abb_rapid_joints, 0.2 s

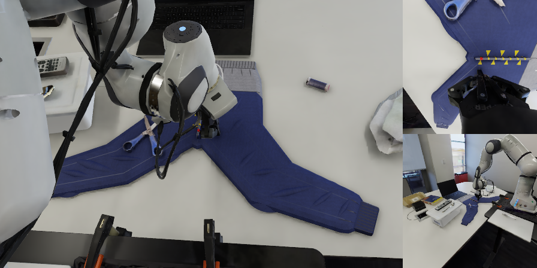R joints 6 50 -9 -123 21 173 71, 504 -82 30, 0 -6 -100, 100 -6 0, 1. Camera 4 -199 850, 51 16 -85, 9 -99 -13
MoveAbsJ [5.6,50.3,-9.4,-123.2,21.4,172.6,70.6], vmax, fine, tool0;
g_MoveTo 0.7;

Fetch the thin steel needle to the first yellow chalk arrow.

MoveAbsJ [6.1,49.9,-9.3,-123.4,21.5,172.3,71.0], vmax, fine, tool0;
g_MoveTo 0.1;
